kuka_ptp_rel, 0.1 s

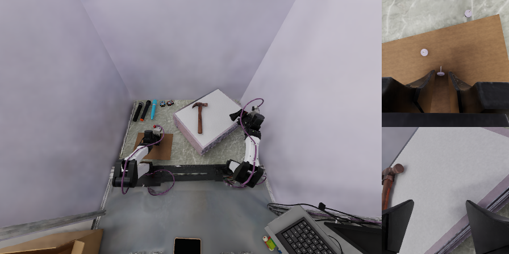R joints -24 62 51 -12 -31 21, 341 -351 252, 93 15 -33, -4 -85 -52, 87. L joints -4 64 18 0 10 11, 262 263 23, 68 -23 -70, -32 -95 0, 23. Camera -170 18 977, 51 -3 -86, -2 -100 3

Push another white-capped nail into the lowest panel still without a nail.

L: PTP_REL {A1 -0.03, A2 0.19, A3 0.09, A4 0.28, A5 0.26, A6 -0.03}
L: GRIP(22.0)
